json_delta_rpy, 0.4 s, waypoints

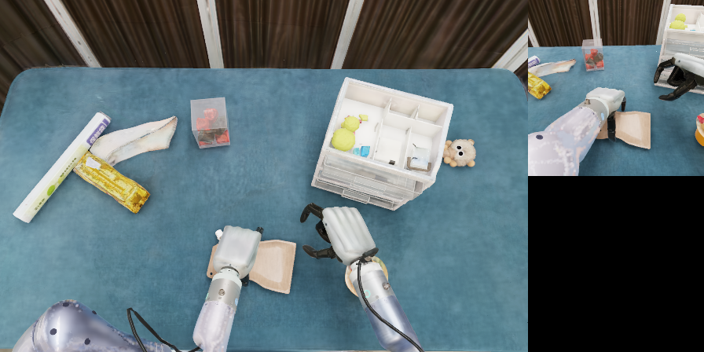R 397 -100 115, 1 82 -58, 97 12 20, 45, tips -25 94 122, -39 131 139, -37 82 86, -50 86 73, -62 84 60. L 354 8 18, -11 -30 -95, 97 -24 -3, 98, tips 8 75 137, 21 158 140, 25 85 86, 40 87 72, 54 84 62. Camera 232 -14 857, 36 0 -93, 4 -100 1

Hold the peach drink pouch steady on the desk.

{"right": {"rotation": {"roll": 0.0, "pitch": 0.0, "yaw": 0.1}, "grip": 0.42, "thumb": {"thumb_x": 0.0, "thumb_y": -0.1, "thumb_z": 0.1}, "index": {"index_x": 0.0, "index_y": 0.1, "index_z": 0.0}}, "left": {"position": {"x": -0.8, "y": -0.7, "z": -9.6}, "rotation": {"roll": -0.1, "pitch": 0.0, "yaw": -0.1}, "grip": 1.00, "thumb": {"thumb_x": 0.0, "thumb_y": 0.3, "thumb_z": -0.2}, "index": {"index_x": 0.0, "index_y": -0.3, "index_z": 0.1}}}
